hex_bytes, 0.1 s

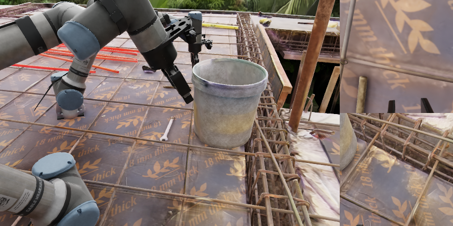R 37 312 605, 45 88 16, 31 1 -95, 88. L 145 563 1408, 4 100 2, 10 1 -100, 28. Camera 728, 0 52 85, 100 0 0

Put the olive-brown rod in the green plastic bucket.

8008008008008008000007377458DE7F67EF85FAB8
